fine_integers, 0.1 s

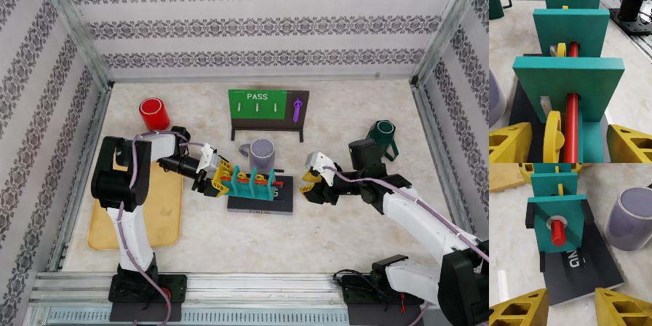R 238 -112 145, 27 78 -56, 94 -34 -3, 31. L 278 99 91, -21 -92 -34, -98 20 7, 52. Camera -185 17 963, 51 3 -86, 1 -100 -3
23783,-11160,14459,-19502,-13401,-10148,3126,27809,9927,9077,13118,-15257,8398,5245

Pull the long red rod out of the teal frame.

24491,-9217,14934,-18655,-13682,-10377,3042,27869,9848,9666,13038,-15110,8555,3734
